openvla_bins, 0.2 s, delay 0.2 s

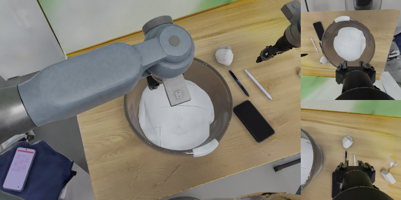R 409 -150 946, -11 21 97, 89 -41 19, 39. L 41 -48 757, 3 13 99, -95 32 -1, 49. Camera 948, 0 -42 -91

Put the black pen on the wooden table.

done
